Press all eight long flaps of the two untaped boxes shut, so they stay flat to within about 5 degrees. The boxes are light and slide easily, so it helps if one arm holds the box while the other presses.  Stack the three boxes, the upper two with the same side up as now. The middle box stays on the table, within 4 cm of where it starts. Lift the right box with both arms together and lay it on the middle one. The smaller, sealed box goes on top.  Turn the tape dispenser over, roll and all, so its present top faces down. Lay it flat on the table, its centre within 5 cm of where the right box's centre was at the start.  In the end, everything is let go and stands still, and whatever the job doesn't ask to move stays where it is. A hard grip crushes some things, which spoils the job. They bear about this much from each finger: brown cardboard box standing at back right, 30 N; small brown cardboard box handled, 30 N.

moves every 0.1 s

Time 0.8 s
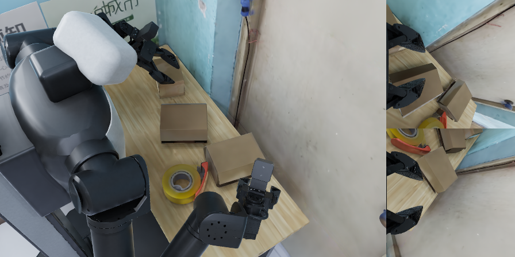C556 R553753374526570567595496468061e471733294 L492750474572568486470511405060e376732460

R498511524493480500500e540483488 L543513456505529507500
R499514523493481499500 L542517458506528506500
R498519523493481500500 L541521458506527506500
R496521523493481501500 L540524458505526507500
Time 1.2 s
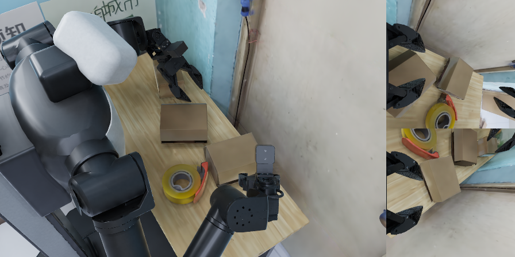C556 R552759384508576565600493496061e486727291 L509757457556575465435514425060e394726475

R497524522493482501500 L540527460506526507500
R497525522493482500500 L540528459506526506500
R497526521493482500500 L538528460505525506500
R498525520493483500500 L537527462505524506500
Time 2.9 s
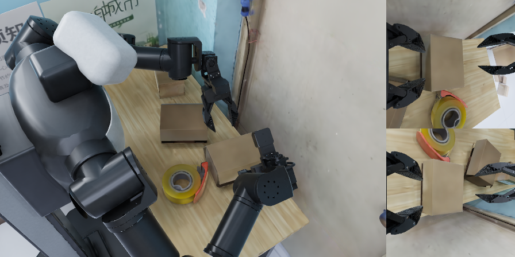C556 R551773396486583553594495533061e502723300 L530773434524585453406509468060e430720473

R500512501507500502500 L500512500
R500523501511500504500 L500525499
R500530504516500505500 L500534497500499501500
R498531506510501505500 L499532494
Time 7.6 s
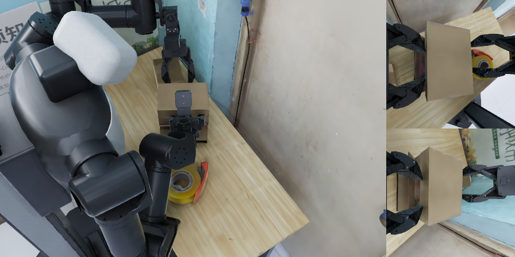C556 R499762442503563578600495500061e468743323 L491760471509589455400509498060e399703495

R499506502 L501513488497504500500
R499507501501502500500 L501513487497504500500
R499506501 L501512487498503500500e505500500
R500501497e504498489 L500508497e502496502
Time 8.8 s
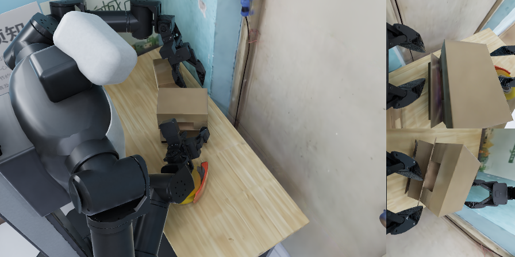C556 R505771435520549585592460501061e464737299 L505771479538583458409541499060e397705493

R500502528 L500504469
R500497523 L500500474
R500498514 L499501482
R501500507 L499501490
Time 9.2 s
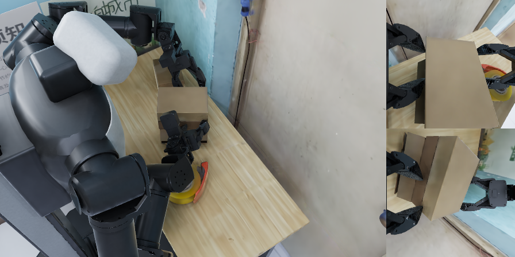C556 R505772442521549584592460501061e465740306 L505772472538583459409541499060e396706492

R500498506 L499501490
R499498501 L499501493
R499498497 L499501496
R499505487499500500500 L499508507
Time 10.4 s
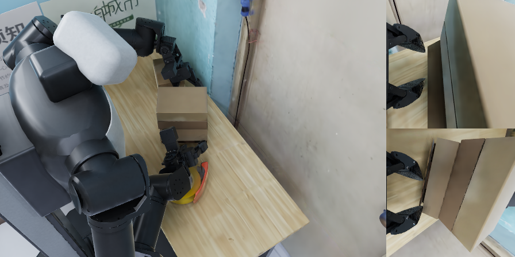C556 R505795436525559577592460501061e462740306 L505795477538583458409541499060e403714487

R502500526 L500502470
R501498520 L500500476
R501498513 L499500483
R500499507 L499500490
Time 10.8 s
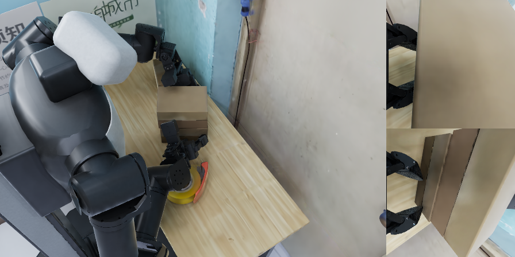C556 R506796442525559576592460501061e463741312 L505795471538583459409541499060e401716486

R499497506 L499500488
R499494500e509498496 L500498493
R499491495e509497490 L500496499
R500487487 L500493511
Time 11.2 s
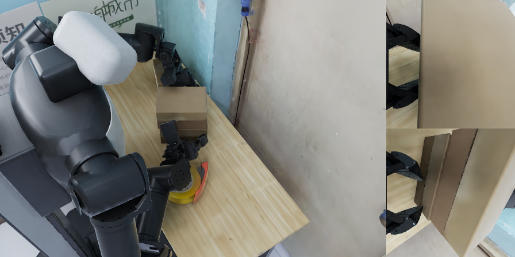C556 R505794440525559577592460501061e465741310 L505794471537582457409541500060e401715486

R501487479 L501490524
R502493480 L501491523
R502495487 L502493517
R501497494 L501497507
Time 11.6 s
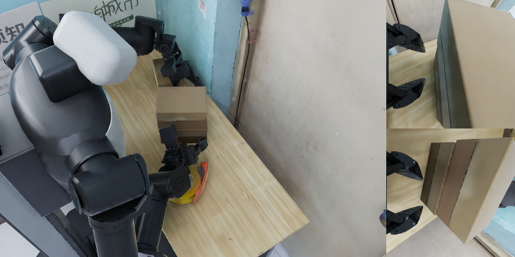C556 R505791434525559577592460501061e465739304 L505791478537583457409541500060e402714488

R502498497 L501498503
R502499499
R502499499
R502500499
R502500499
hold
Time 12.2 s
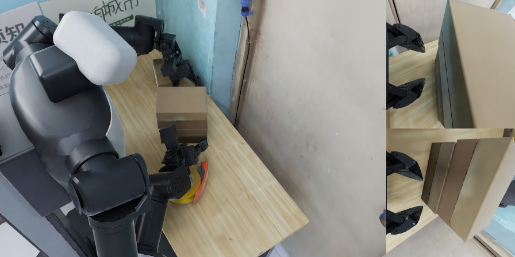C556 R505791434525559577592460501061e465738303 L505791479537582457409541499060e403713488

hold
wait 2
R499499500498496499500 L500496500
R499499499496492498500 L500491500499501500500
R498496498492485496500 L501479499498502499500
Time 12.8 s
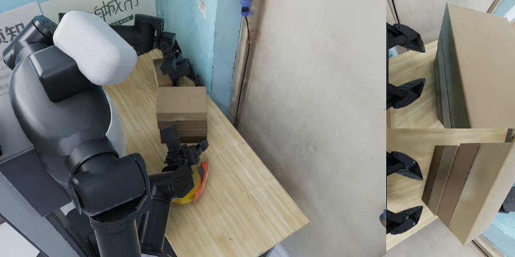C556 R504791433519562576591459511061e470738303 L505788478537582456409541500060e402713488

R496495497488478495500 L502469499498503498500
R498492497486475493500 L503463500498504497500
R499492497486474492500 L503462500497504497500
R497493497486473493500 L502461500497504497500
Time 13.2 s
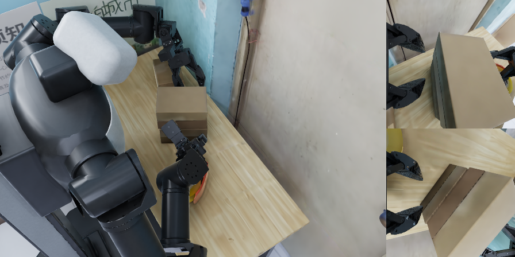C556 R502789431498576564576460551061e489733306 L505774478537579450410544503060e401709491

R498494496486472493500 L502461500497504497500
R500494494486473492500 L502463499497503497500
R500494492485473492500 L503465498497503497500
R497494488485473493500 L502469496497504498500
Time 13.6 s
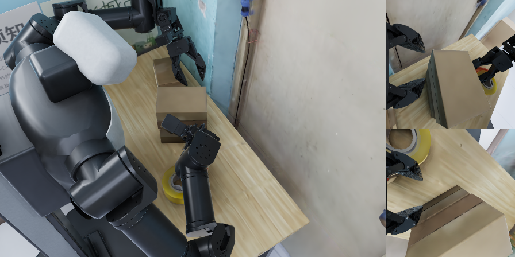C556 R499788426483589542545470584061e505726314 L505760477536575444412547505060e401706493

R498494485486474493500 L502471495497504498500
R495494478485473493500 L502476492497504497500e502502499
R493493473485473493500 L501480490498504497500e502503498
R492493470486474494500 L502485486497504498500
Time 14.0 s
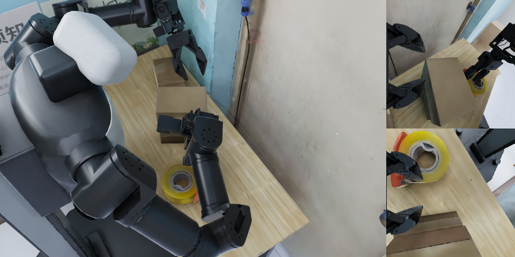C556 R496785416480597514506488599061e515719321 L506750474535571440413550508060e402705493

R491494467487476494500 L501488485497504498500
R494496476491483496500 L501492488497502498500
R496497485494489497500 L501495492
R499499493497495498500 L500499496
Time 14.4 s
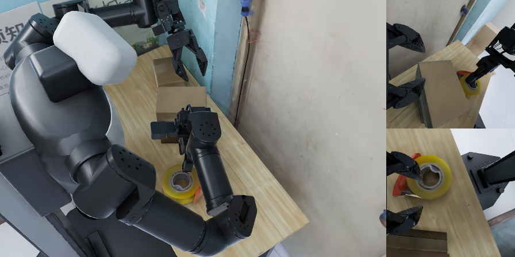C556 R494783407484599497484500599061e518716323 L506747470535569436415551508060e402706493

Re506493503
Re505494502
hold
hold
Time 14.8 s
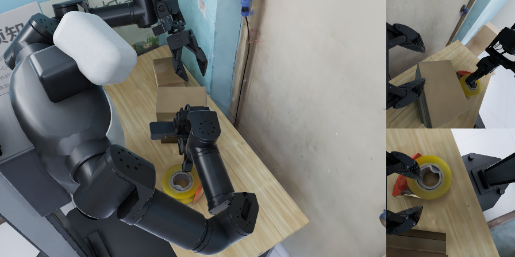C556 R494783407484599497483500599061e519715324 L506747470535569436415551508060e402706493

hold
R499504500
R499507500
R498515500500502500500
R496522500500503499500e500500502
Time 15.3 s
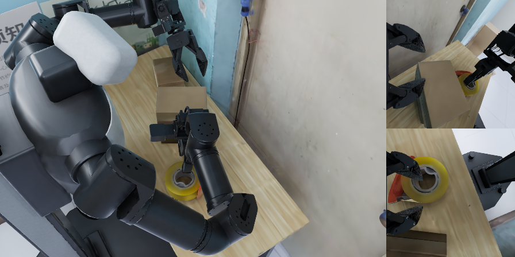C556 R493787407485599498485500599061e519715324 L506747470535569436415551508060e402706493

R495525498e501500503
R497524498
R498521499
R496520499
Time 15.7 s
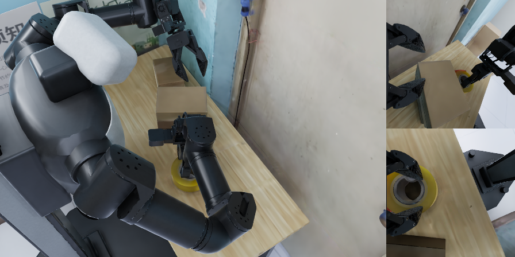C556 R492793407485599498486500599064e519716325 L506747470535569436415551508060e402706493

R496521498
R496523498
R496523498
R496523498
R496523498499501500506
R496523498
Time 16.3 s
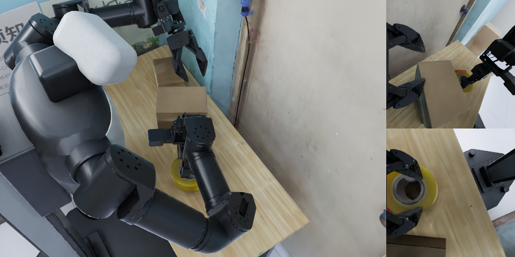C556 R492793407486599498486500599065e518716325 L506747470535569436415551508060e402706493

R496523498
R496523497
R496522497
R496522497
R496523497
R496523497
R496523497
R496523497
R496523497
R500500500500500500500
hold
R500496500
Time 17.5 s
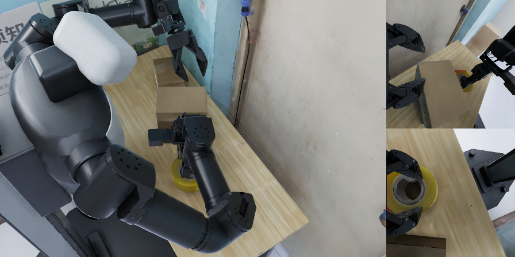C556 R492793407486599498486500599064e518716325 L506747470535569436415551508060e402706493

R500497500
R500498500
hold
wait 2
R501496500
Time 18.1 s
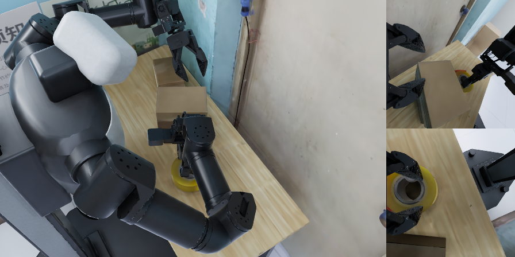C556 R492792407486599498486500599061e519715325 L506747470535569436415551508060e402706493

R501492500
R501484502501499499500
R501478503501497499500
R503483511502487495500e512485514
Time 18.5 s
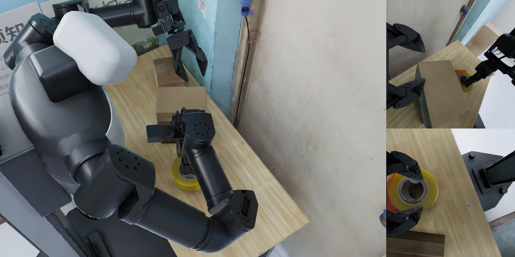C556 R493786408488599498481500598061e520713326 L506747470535569436415551508060e402706493

R505489517503479491500e514482524
R504493518503476490500
R505495518503477490500
R504497513502484493500
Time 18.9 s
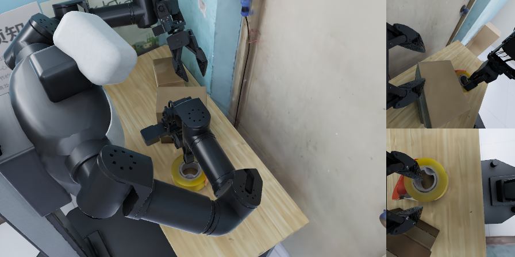C556 R494783414501600500452500588061e524708334 L506747470535569436415551508060e402706493

R502498509502490496500
R501499504501496498500
Re503493504
Re503494503
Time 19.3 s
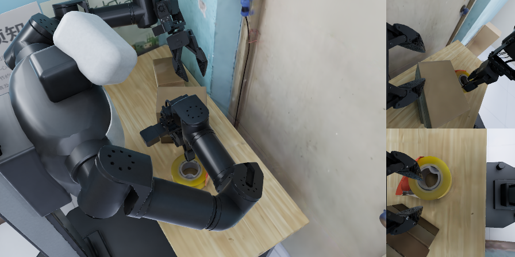C556 R495782416503600501447501585061e525706337 L506747470535569436415551508060e402706493

hold
hold
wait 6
R500504501
R500507501500501500500
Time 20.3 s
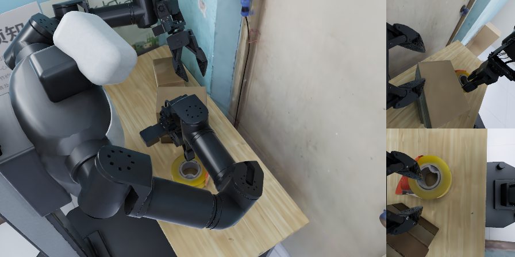C556 R494783416503600502447500585061e525706337 L506747470535569436415551508060e402706493

R502516501501504499500
R502524502501506498500
R500527499500504498500
R500526499500502499500
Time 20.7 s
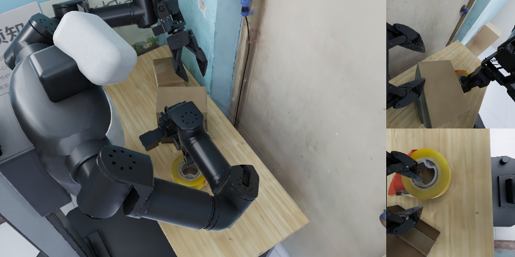C556 R495792417506600503452500588061e523709337 L506747470535569436415551508060e402706493

R501523499e497504503
R501520499
R502513499
R502508499
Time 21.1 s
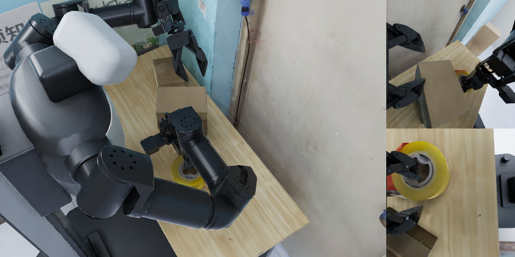C556 R495798417506600503452500588061e522710338 L506747470535569436415551508060e402706493

R501504500
R501502500
hold
hold
R501501499500500500490
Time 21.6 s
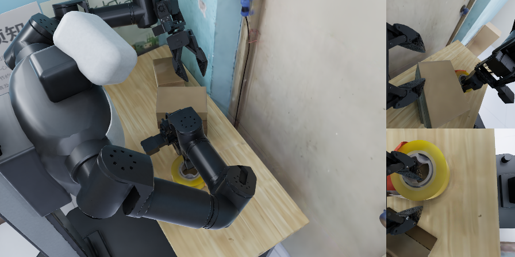C556 R495799417506600503452500588061e522710338 L506747470535569436415551508060e402706493

hold
R501500499500500500461 L500499500
R500500500500500500466
R500500500500500500475
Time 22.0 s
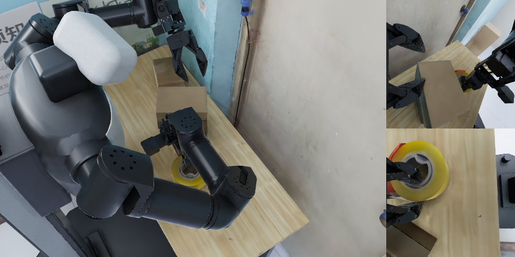C556 R495799417506600503452500588038e522710338 L506747470535569436415551508060e402706493

R500500500500500500484
R500494500500500500484 L500500499500501499500
R500488500500500500484 L501500497
R502473501501501501490 L502500492499501498500
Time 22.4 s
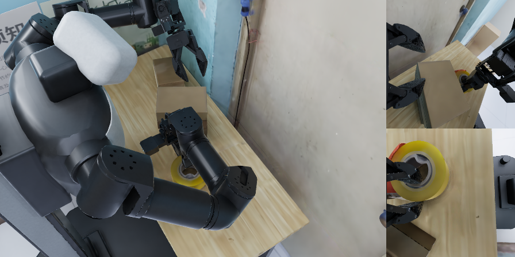C556 R494797416505600502452501588038e523709337 L506747469536568436415552509060e402706493

R504461504502502503490 L502499486498501496500
R511460505507506510490 L501499481497501495500
R516463505510509516490 L501500480498501495500
R524466503512512521490 L501500478498502495500
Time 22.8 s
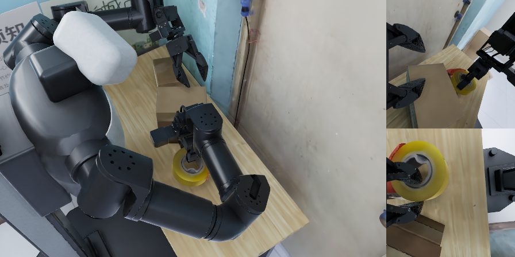C556 R497783417487598512461484591037e526704327 L507746462539563433419558508060e400708492

R524467505514513524490 L501499477497502494500
R529470502513515524490 L502499476497502494500
R527470502513515524490 L501499475497502494500
R526470502514514525490 L502498475497502494500
